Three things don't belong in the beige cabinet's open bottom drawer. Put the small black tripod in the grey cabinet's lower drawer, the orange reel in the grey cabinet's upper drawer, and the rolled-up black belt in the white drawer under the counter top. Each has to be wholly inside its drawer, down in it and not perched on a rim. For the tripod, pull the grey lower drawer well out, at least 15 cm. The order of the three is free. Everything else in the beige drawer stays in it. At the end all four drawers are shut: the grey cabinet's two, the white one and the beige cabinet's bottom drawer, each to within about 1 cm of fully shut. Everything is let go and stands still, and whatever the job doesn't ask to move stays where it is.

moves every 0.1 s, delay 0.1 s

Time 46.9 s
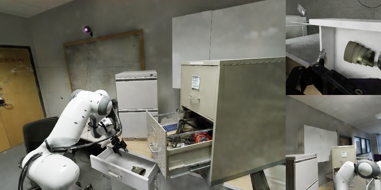C513 R456677493555577468434564539088e429543428

hold
hold
hold
hold
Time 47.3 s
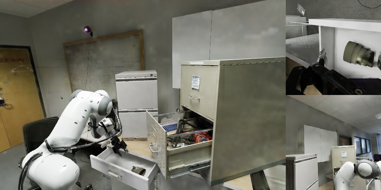C513 R456677493555577468434564539088e430544428

hold
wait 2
R495501496501500503494
R489503492502500506494
R477507485505500513482
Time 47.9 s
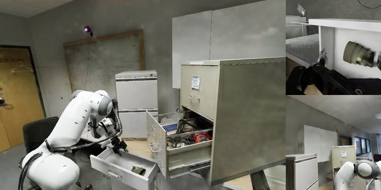C513 R456677493555577467434564539084e430544428

R467511478508501518487
R461511471510501522472
R459507466511501523478
R469500470508500517488
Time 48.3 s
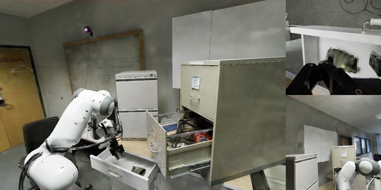C513 R445684490537589473423546544056e434541424

R469499469508500517483
R465500469509501518486
R470500473508501515488
R470503471508501516484
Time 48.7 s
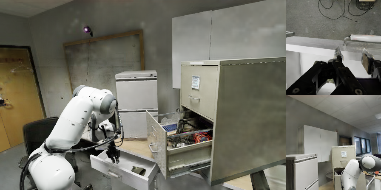C513 R437686485523595479417530547040e438537418

R467507470509501518485
R471505474508501515485
R476514476508501513484
R478523480508501511490
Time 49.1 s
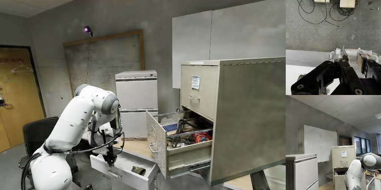C513 R429690479507599486414513549023e442536415

R478531483508501510491
R485542488508500506500
R491548493507501503500
R494552498506501501500
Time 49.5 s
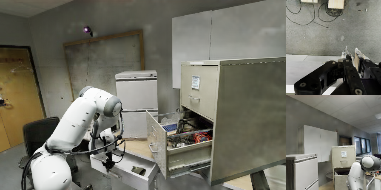C513 R425698475499600493413502549014e445540416

R494538502504501500500e489526529
R496538509504501499500e485528531
R499539513505501498500
R503529516505501497500
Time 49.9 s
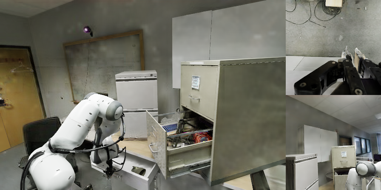C513 R424711475498600496413500549014e445548423

R504520517504501498500
R505510517504501499500
R507503517504501500500
R507500515503501500500
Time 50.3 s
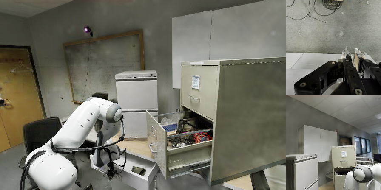C513 R426717479500600499413501550014e443554428

R506499514
R509500518504501499500
R513501524505501498500
R520501536509500496500
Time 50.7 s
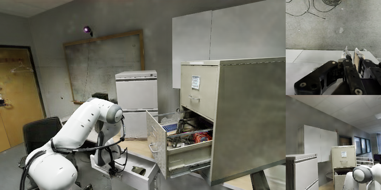C513 R428717483501600501413501550014e443555429

R526501547511500494500
R528501550513500493500
R529501553514501493500
R530501554514501493500
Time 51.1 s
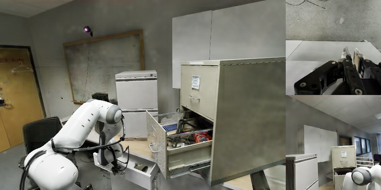C513 R433717492505600508413501550014e441558431

R529501552514500493500
R529501553514500493500
R529500554514500493500
R528500553513500493500
